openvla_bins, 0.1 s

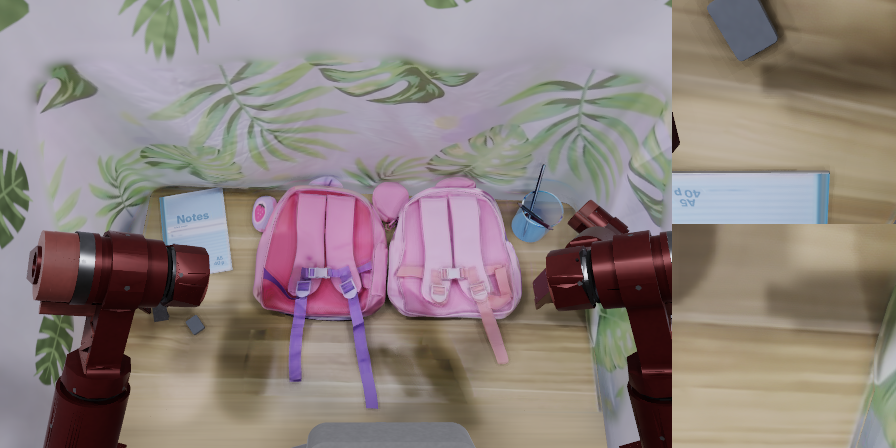R 465 159 1169, 3 40 92, 100 -4 -2, 92. L -340 165 1183, 3 39 92, -99 15 -4, 92. Camera 1228, -1 -40 -92

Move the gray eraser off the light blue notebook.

128 128 128 128 128 128 255 133 134 132 128 119 109 255
